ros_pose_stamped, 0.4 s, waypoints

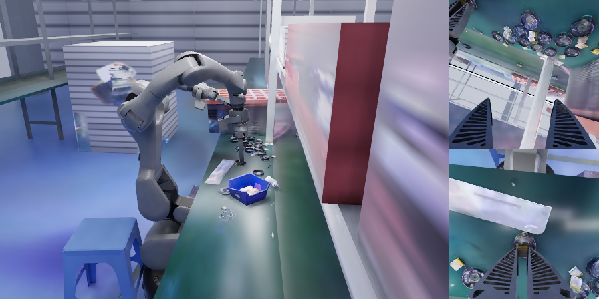R 424 18 31, 9 0 -100, -8 100 0, 18. L 376 273 225, 93 -1 -37, -12 94 -33, 119. Camera 494 -1488 625, -9 93 -34, 99 10 0
right_pose: {position: {x: 0.4239, y: 0.0176, z: 0.0313}, orientation: {x: -0.039, y: 0.998, z: 0.000, w: 0.044}}
right_gripper: {position: 0.0180}
left_pose: {position: {x: 0.3755, y: 0.2727, z: 0.2251}, orientation: {x: -0.144, y: 0.816, z: -0.102, w: 0.550}}
left_gripper: {position: 0.1187}

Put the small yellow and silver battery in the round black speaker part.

right_pose: {position: {x: 0.4232, y: 0.0181, z: 0.0321}, orientation: {x: -0.042, y: 0.998, z: 0.001, w: 0.044}}
right_gripper: {position: 0.0592}
